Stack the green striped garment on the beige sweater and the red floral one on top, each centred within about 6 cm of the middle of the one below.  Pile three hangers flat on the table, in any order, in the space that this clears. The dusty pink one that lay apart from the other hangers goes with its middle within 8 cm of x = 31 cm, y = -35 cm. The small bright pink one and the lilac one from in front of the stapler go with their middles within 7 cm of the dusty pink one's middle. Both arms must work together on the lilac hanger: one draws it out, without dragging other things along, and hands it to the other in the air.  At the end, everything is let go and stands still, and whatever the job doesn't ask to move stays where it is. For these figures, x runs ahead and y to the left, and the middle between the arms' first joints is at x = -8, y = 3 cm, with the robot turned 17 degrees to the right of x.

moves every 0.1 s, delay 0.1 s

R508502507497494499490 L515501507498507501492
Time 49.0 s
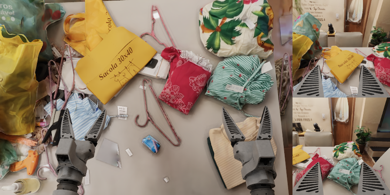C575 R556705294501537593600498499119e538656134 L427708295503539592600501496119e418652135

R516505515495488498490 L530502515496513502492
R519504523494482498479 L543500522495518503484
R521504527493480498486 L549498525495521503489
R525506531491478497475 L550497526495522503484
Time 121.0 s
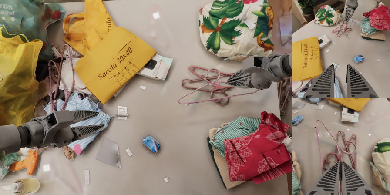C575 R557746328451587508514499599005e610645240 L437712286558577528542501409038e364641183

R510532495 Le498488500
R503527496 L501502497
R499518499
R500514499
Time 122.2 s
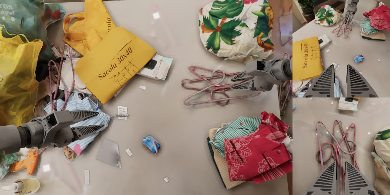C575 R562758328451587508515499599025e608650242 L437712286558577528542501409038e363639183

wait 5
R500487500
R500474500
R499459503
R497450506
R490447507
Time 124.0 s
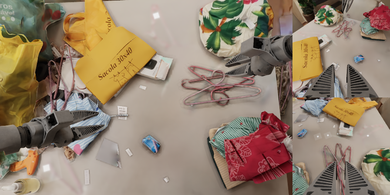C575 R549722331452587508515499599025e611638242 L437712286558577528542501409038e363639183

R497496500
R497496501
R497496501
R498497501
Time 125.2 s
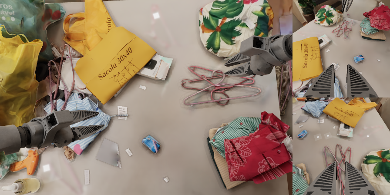C575 R548721331451587508515500599025e611638242 L437712286558577528542501409038e363639183

hold
hold
hold
hold
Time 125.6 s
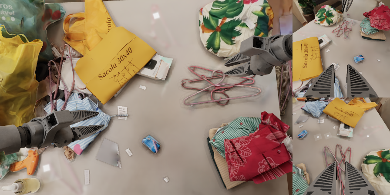C575 R548721331451587508515500599025e611638242 L437712286558577528542501409038e363639183

hold
hold
hold
hold
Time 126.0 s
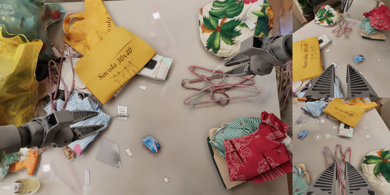C575 R548721331451587508515500599025e611638242 L437712286558577528542501409038e363639183

done
